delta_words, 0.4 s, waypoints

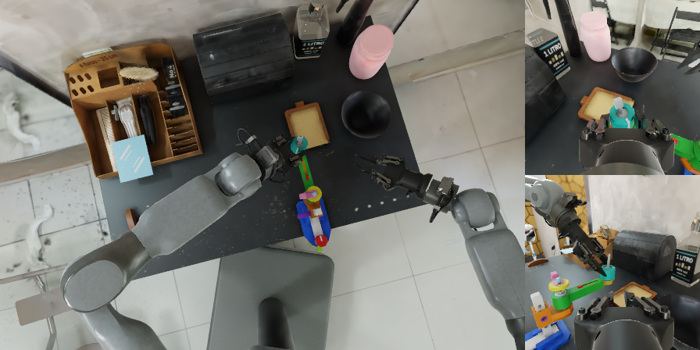R 263 998 162, -84 34 43, 46 -1 89, 21. L 108 1030 208, 56 71 43, 62 -1 -79, 45. Camera 1150, 1 99 12, 100 -1 0

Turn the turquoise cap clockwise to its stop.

R right 0 tipaway 0 L right 1 up 2 ccw 15 tipleft 1 open 16
